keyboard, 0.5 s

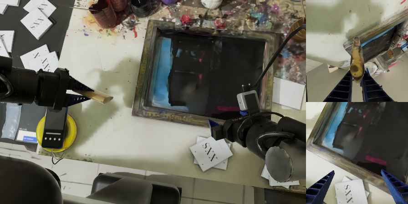R 162 748 107, -34 81 48, 94 23 27, 103. L -239 700 171, 67 74 8, 35 -40 85, 21. Camera 875, -7 98 20, 100 7 0

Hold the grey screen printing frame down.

R> d117 f42 w16 i5 e20 l11 L> a25 r7 w20 k6 q13 j3 x21
